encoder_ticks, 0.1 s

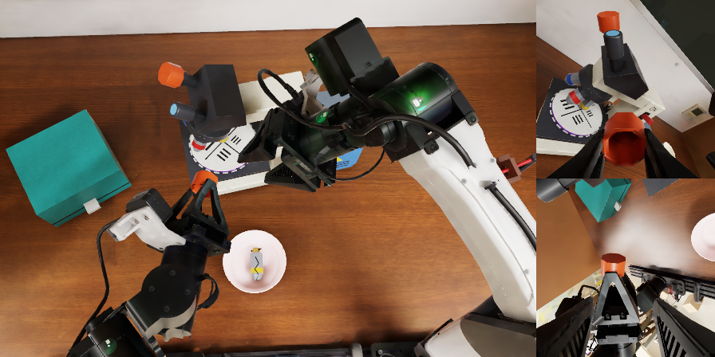R joints 33 98 113 -79 -39 60, 257 40 346, -4 72 -69, -32 -66 -68, 49. L joints -50 35 30 -7 -40 -50, 242 122 295, 97 -18 -15, -3 -73 68, 32. Camera 24 44 888, 37 -3 -93, -4 -100 1
2420,3166,3336,1154,1608,2729,49,1482,2445,2394,1974,1590,1477,32

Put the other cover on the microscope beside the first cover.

2420,3166,3336,1154,1608,2729,49,1418,2473,2375,2065,1514,1487,24
